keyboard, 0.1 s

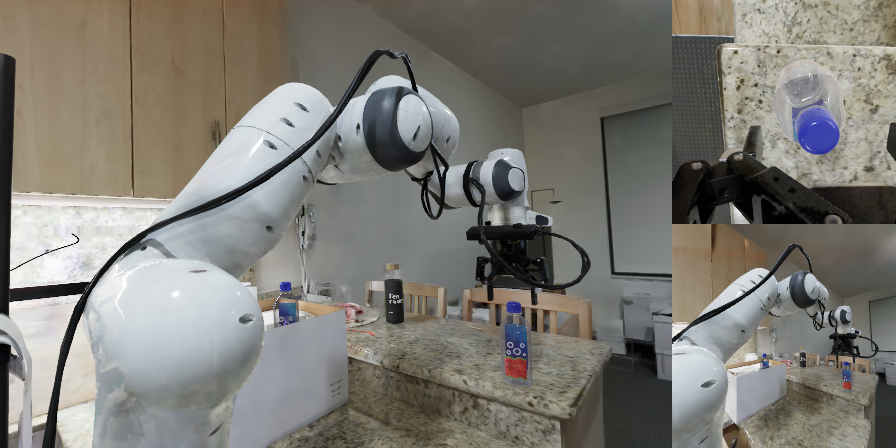R 394 171 797, -2 100 -1, -73 0 68, 88. Camera 465, 0 -3 100, 100 4 0

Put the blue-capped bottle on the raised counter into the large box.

> f1 x1
